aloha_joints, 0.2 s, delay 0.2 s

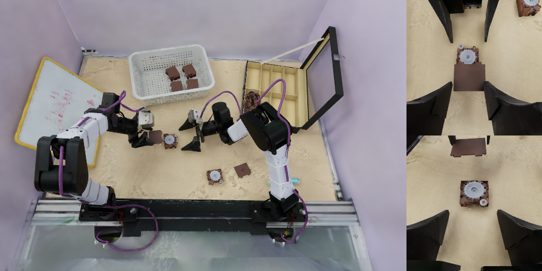R joints 33 126 54 47 -64 -23, 292 54 31, -15 97 -19, 99 15 -1, 87. L joints -3 84 47 -34 54 70, 268 171 92, 12 -82 -56, -99 -13 -2, 56. Camera -186 12 975, 46 -4 -89, 0 -100 4
[-0.056, 1.470, 0.812, -0.597, 0.937, 1.228, 0.63, 0.570, 2.193, 0.939, 0.818, -1.116, -0.406, 0.97]

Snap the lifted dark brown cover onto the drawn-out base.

[-0.252, 1.517, 0.757, -0.213, 0.842, 0.942, 0.17, 0.624, 2.242, 0.954, 0.911, -1.041, -0.351, 0.97]
